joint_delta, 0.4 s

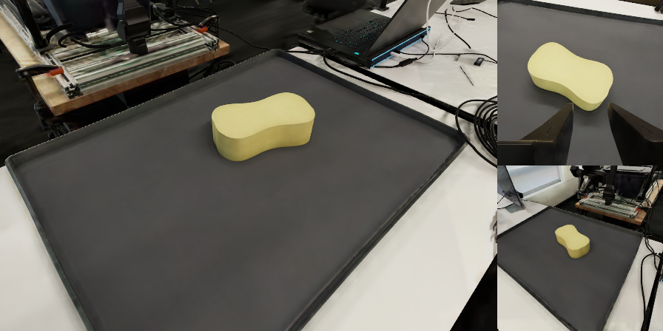R joints 1 76 75 -41 0 -8, 381 6 262, 73 1 -68, 11 -99 10, 29. Camera 932 -350 459, -52 47 -71, 65 76 1

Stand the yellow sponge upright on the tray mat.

R526685572521537311471
